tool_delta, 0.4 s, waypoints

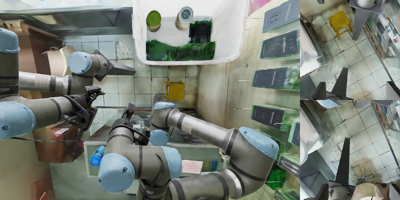R -142 513 -172, -18 98 9, -47 0 -88, 88. L -258 513 -114, 18 98 -10, -47 0 -88, 87. Camera 1257, -5 98 -20, 100 6 0

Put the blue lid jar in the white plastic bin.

R471569473495503497499 L500500500500500500500
